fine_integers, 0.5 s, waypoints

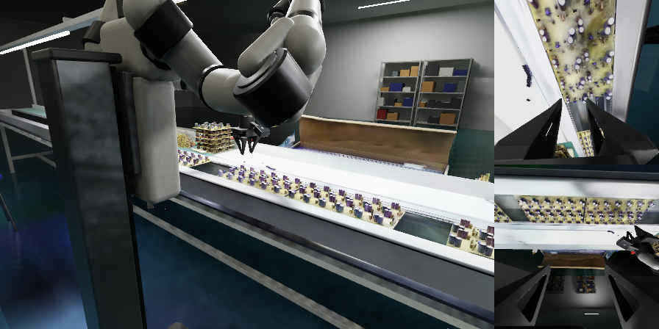R 274 -245 313, 54 1 -84, -2 100 0, 89. L 420 34 88, 1 1 -100, -97 23 -1, 39. Camera -376 -634 334, 74 62 -28, 64 -77 0
27444,-24474,31252,-223,25658,23,8930,41960,3446,8754,-19351,24534,17,3860

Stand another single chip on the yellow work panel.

27444,-24475,31252,-223,25658,23,8923,41743,4221,9451,-19733,24441,-109,3962
